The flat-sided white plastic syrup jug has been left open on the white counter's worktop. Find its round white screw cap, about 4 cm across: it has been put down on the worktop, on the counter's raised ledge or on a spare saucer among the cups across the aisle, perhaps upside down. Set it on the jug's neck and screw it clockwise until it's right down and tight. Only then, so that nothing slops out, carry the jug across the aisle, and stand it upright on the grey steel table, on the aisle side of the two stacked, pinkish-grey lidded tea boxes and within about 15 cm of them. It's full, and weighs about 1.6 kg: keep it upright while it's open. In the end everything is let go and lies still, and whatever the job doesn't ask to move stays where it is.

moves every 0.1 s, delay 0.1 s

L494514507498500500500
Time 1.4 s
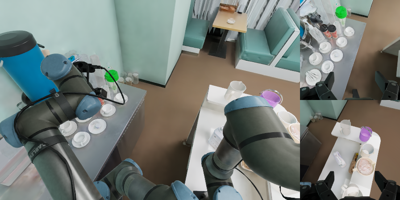C548 R680596342500587549600501498088 L436633373501588547600500498088

L489528513496500500500
R495516503501497498500 L481549522493500500500
R490531506502495496500 L477557526492500500500
R483553511504491492490 L474565530491500499500
R479562514505489490490 L474564530491500499500
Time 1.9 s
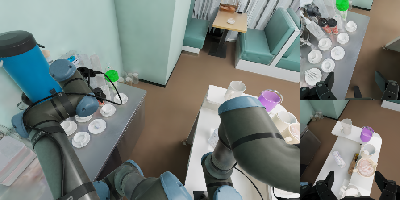C548 R677606344501586550600497504088 L427653383501592538600500498088

R477570515506488489484 L475565530491500499500
R477569515506488489493 L475564530491500500500
R477570515505488489488 L475565530491499500500
R477570515505488488494 L474564529491499500500
R477570515505489488488 L474565529491500500500
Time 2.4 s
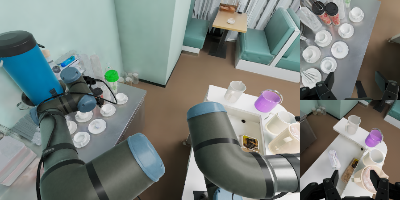C548 R667638351505582558595478522066 L416682397501597525600500499088

R477569515505489488493 L474564530491500500500
R477570515504489488488 L474563531492500500500
R477570515504489488493 L474563531492499500500
R477570515505490488488 L475563529492500500500
R477569515505490488493 L476563528491500500500
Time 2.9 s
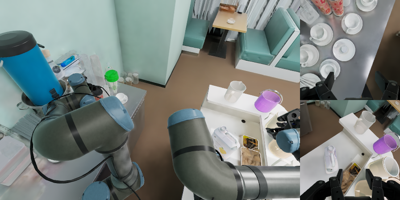C548 R658667357510577564586461534054 L406708409500599513600500499088

R477570515504490487488 L478562526492500500500
R477570515504489487493 L480561524493500500500
R479569514503491488490 L484561519495500500500
R481568514503492489495 L486560516495500499500
R488564514502495493495 L492559510497500500500
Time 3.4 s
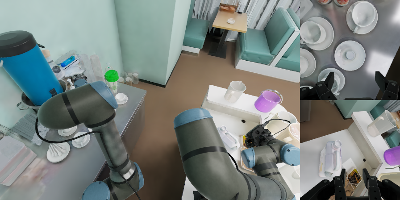C548 R648702365515570570568441544038 L396739421500600501600500499088

R493562514501496496500 L496558506
R498548511 L500548501
R499537508 L500538500
R500518504 L501519499
R500508502 L501509499
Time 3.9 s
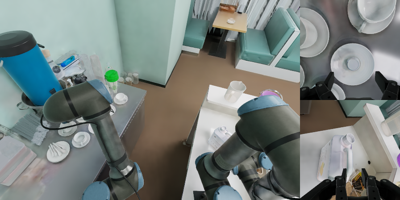C548 R646722369515569571565439545036 L395759423500600500600500499088

hold
hold
hold
L500508499500500500491
L500515499500500500491
L500525498500500499479
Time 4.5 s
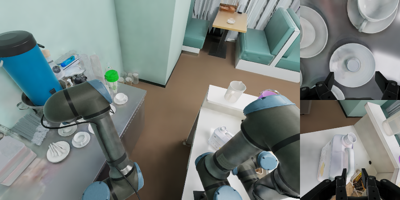C548 R646722370515569571565439545036 L395761422500600500600500499079

L499528498500500499487
L499528498500500500483
L500524499500500500495
L500517499499500500494
L501513499
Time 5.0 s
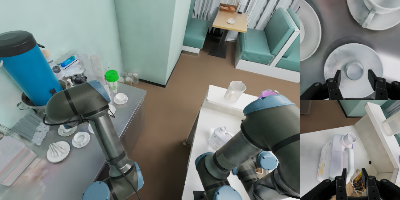C548 R646722370515569571565439545036 L395772422500600500600500499062

L499506500500500500460
L500504500500500500460
L500501500500500500460
L500501500500500500460
L500501500500500500460
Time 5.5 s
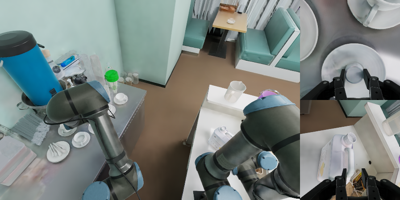C548 R646722370515569571565439545036 L395773422500600500600500499043

L500501500500500500460
L500501499500500500460
hold
L501486499
L501470499
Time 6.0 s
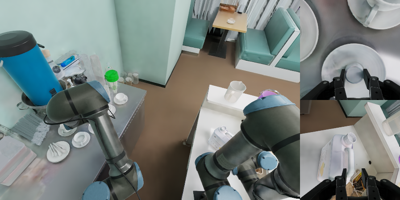C548 R646722370515569571565439545036 L395773422500600500600500499043

L501446500
L501434501
L515430500500497500490
L529434500500495500490
L549447499500491500490
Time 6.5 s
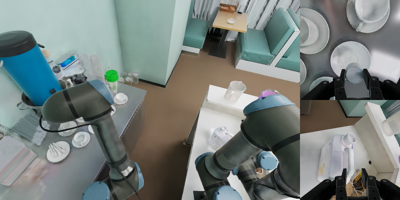C548 R646722370515569571565439545036 L400746421500600499600500502043

L559456498500490499490
L569468497499488499490
L571472497499488499490
L574477497499487500490
L574478497500488500490
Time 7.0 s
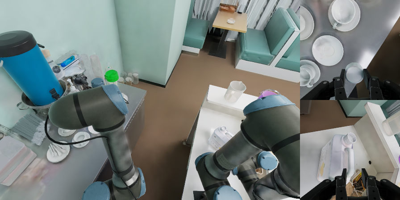C548 R646722370515569571565439545036 L429731419502600498598499520043

L574478497500488500490
L574478497500488499490
L574477497499487499490
L574477498499487500490
L574476498499487500490
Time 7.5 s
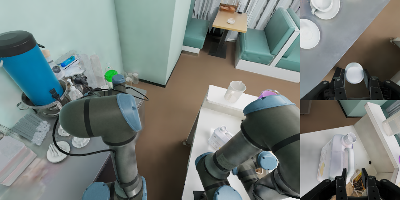C548 R646722370515569571565439545036 L463721417502600497592499539043

L574477498500488500490
L574477497500487499490
L574478497500487500490
L575479496500486500490
L575481496500486500490
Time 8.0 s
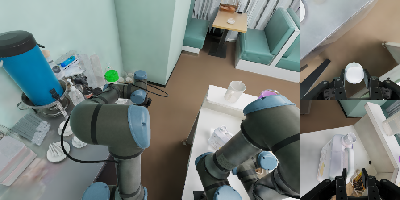C548 R646722370515569571565439545036 L493712414503600497583499555043

L576484495499484499490
L576485495499484499490
L576486494499483499490
L575488493500482499490
L576489492500481499490
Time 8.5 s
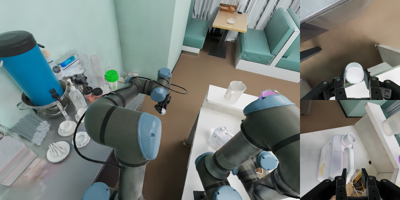C548 R646722370515569571565439545036 L528705411505600497567499574043

L577491492500481499490
L577492491499480499490
L576493491500479498490
L576495490500478498490
L577496490500478498490
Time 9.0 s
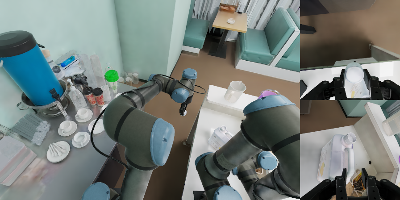C548 R646722370515569571565439545036 L565701405508600499537498593043

L577497489499478498490
L576498488499478498490
L576498488499477498490
L577498489499477498490
L575499490499478498490
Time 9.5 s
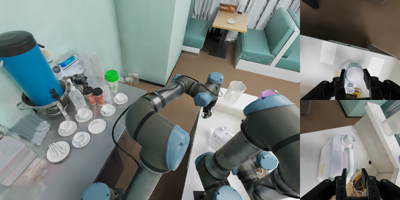C548 R646722370515569571565439545036 L600700399511599501502498600043

L573501490499479498490
L566507491499485499490
L560513492500490499490
L544516495500496500490
L532514496
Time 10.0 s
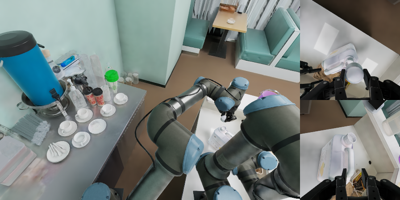C548 R646722370515569571565439545036 L629704394512599503480499598043

L515508499
L506503499
hold
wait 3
R500508505 L501509500499500502490
R500516511 L501519500499499504490
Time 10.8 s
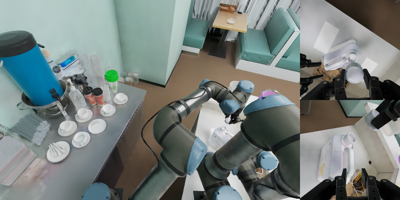C548 R646723370515569571564438545036 L633706394511599503480500598043

R501522517 L503534500498498507490
R502522518 L503542499498497509490
R502517515 L503539499498498507490
R502512511 L502531499499498505490
R501505505 L501519499
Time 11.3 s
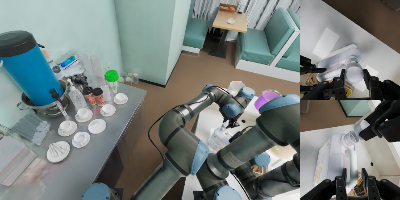C548 R647731376515569571565439545036 L634720394502600501477500597043

R501503502 L501513500
L500505500
L500503500
L500502500
hold
